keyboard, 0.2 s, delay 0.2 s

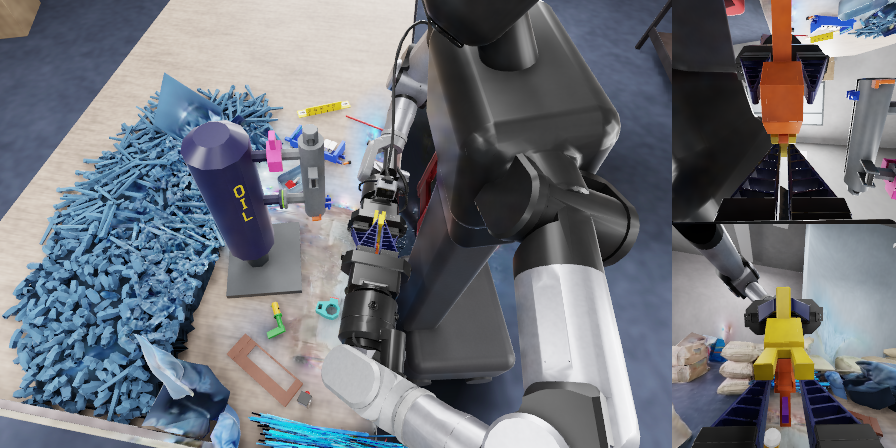R 76 671 346, -13 -33 -93, -98 -7 16, 34. L 85 603 378, 16 10 98, -98 -6 17, 10. Camera 887, 0 85 53, 100 0 0

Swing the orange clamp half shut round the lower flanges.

R> d2 f6 w20 x2 L> a7 r8 s18 i1 q1 l1 x10
